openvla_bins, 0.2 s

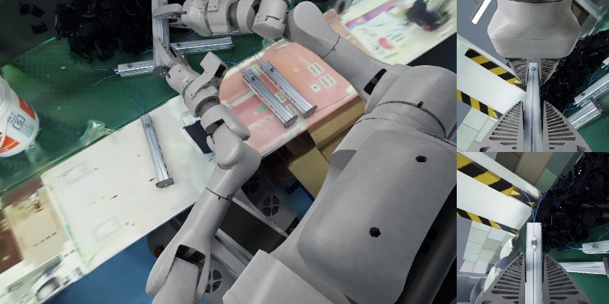R -183 -372 794, -82 -21 52, 52 9 85, 33. L -174 -288 778, -53 -75 40, 52 9 85, 37. Base. Camera 834, 0 -36 -93

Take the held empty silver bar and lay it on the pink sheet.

128 127 128 128 128 128 0 128 128 129 128 128 129 138 128 128 128
